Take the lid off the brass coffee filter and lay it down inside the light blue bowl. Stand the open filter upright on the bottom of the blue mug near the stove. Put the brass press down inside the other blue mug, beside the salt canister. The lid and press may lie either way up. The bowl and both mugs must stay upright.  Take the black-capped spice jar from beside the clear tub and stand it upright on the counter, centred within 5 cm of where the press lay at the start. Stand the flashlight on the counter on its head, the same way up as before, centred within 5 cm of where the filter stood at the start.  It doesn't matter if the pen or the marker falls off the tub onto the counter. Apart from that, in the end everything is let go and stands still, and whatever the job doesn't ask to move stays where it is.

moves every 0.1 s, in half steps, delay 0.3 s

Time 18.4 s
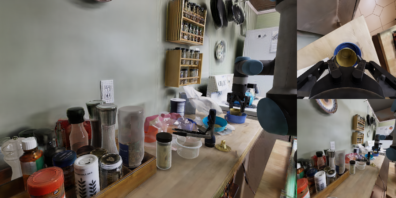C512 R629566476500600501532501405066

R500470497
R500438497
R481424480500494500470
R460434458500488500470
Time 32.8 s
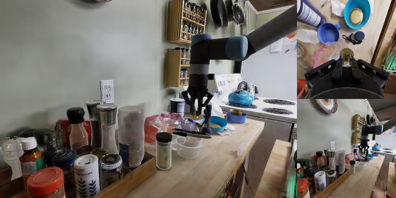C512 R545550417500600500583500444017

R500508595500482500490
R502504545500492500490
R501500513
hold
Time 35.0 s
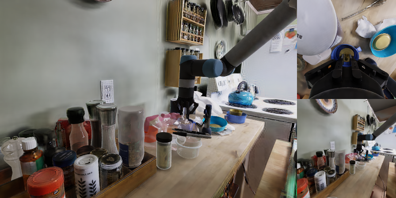C512 R542569442500600500591500459017

R501518496
R501508496500500500516
R501506496500500500516
R500502497500500500516
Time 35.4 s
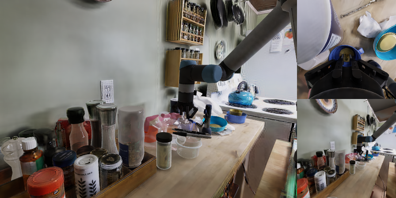C512 R542573443500600500591500459017

R500500497500500500508
R500482497
R501462499
R500438500
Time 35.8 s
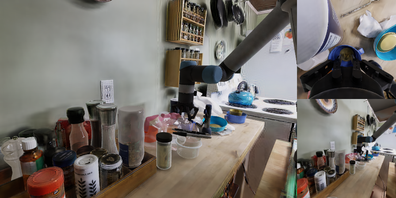C512 R542574442500600500591500459033

R499428501
R499420501
R499418501
R488428479500500500539
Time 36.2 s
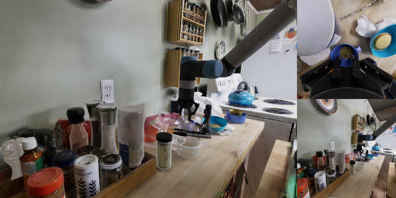C512 R543565442500600500591500459033

R477440456500498500539
R469448436500498500538
R469448436501498501526
R479466461501500501513
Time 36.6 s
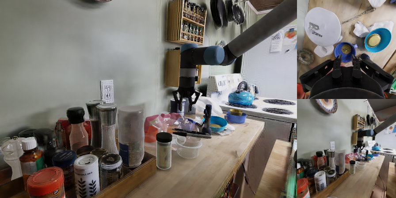C512 R542554440500600500591500460040

R490482484
R499496501
R499496501
R499496501
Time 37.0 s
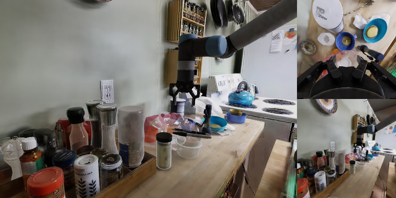C512 R537547430500600500592500460072

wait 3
R487500487
R457502447500498500500
R420506394500496500500
R394510338500494500500
R389512302500494500500
R400514282500494500500
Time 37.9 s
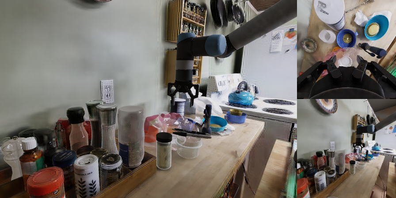C512 R530546422500600500592500461072

R421514289500494500500
R449514321
R471510381
R488506445
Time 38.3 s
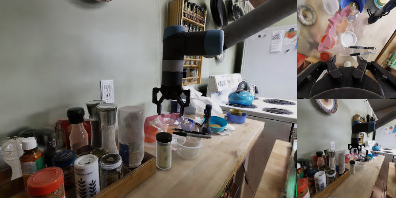C512 R514548389500600500593500464072

R496504487
hold
hold
hold
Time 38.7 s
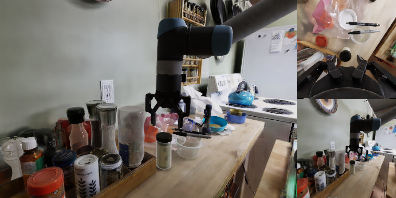C512 R508549369499600500594501465072

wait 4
R496510499
R490522496500498497500
R489526494
R494528497
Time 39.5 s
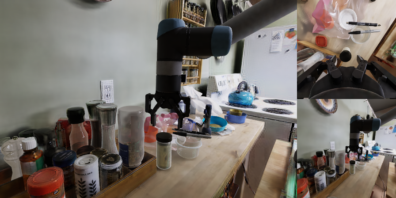C512 R508549369500600500594500465072

R499528499
R500534500
R500534500
R503526500
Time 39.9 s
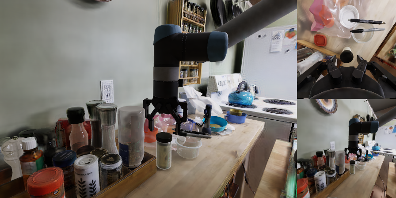C512 R507555369501600500594499466072

R503516500
R503510500
R501506499500500500460
R503502500500500500460
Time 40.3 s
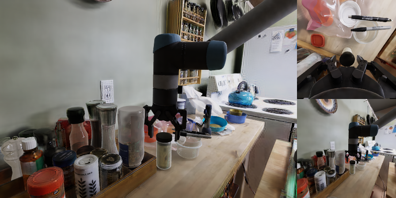C512 R506559369501600500594500466072

R503498500500500500460
R503496500500500500460
R503494500500500500460
R501490501500500500460
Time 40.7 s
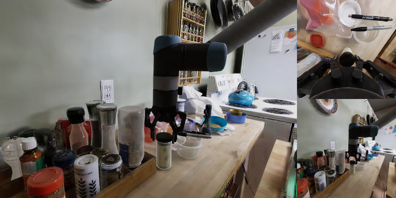C512 R506560369500600500594500466051

R500476500500500500460
R500462500
R500428500
R500402500
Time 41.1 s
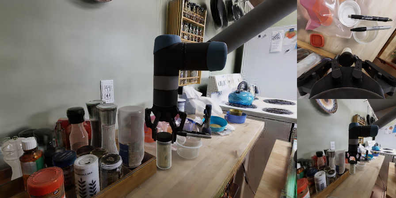C512 R507559369501600500594499466048

R531400515
R565416529500502503490
R588428540
R588428540501504501490
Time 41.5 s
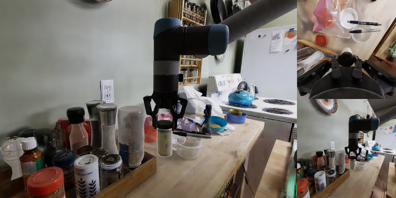C512 R508545369501600500594499466048

R590432538
R590432538500504500490
R590432538
R590432538499504501490
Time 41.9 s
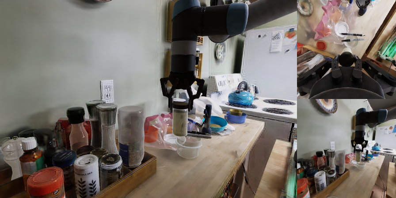C512 R524532376501600500594500465048

R590434538
R590434538500504500490
R559458524
R525480509
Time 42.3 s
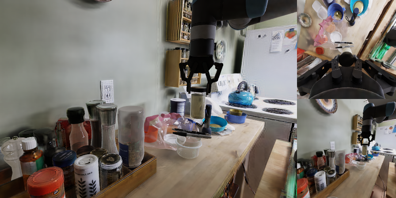C512 R540520383500600500593500463048

hold
hold
hold
hold
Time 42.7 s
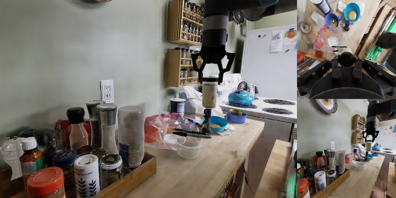C512 R547515386501600500592499462048

R508518509
R529566527
R559624546500502500490
R585664551
R598672538501504501490
R593652521
R566602508
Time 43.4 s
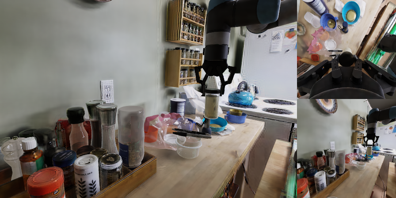C512 R556533393501600500592499461048

R532546502
R508510500
hold
hold
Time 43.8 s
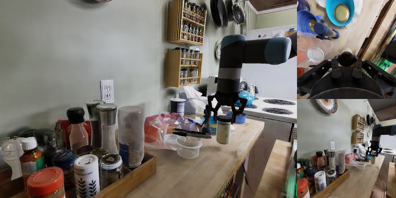C512 R569555395500600500592500460048

hold
R500512500
R500524500499502501490
R500528500
R500520500
R500514500
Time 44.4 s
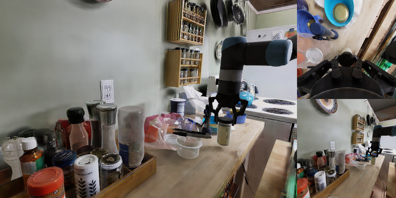C512 R569556395500600501592500460048

R501508499499500499522
R501504499499500499522
R501500499499500499522
R500498500500500500516
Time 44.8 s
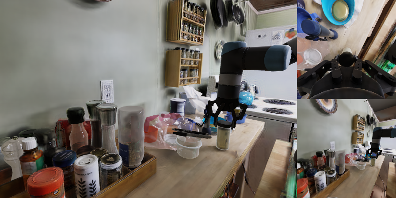C512 R569559396500600500591500459048

R500464500
R499430501
R499398501500500500515
R500394500500500500515
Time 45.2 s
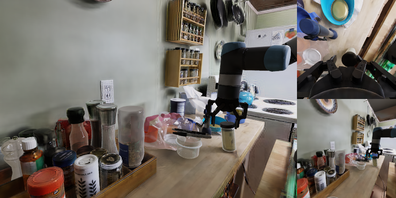C512 R569558395500600499591500459070

R500430500500500500513
R500472500
hold
hold
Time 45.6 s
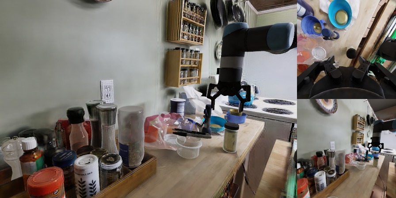C512 R569540395500600499591500459085

hold
hold
hold
hold
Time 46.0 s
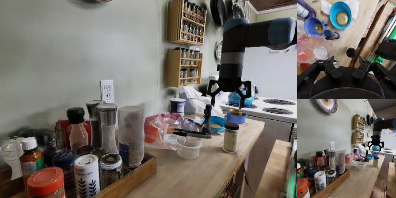C512 R569540395500600499591500459085

hold
hold
hold
hold
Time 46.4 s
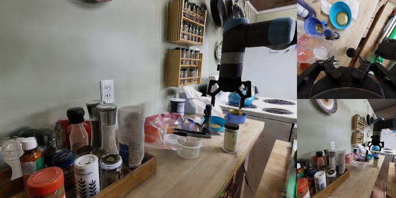C512 R569540395500600499591500459085

hold
hold
hold
hold
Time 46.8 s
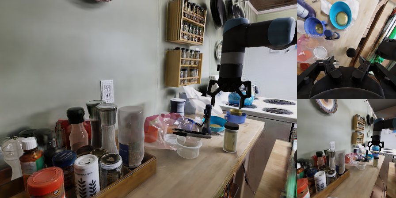C512 R569540395500600499591500459085

done
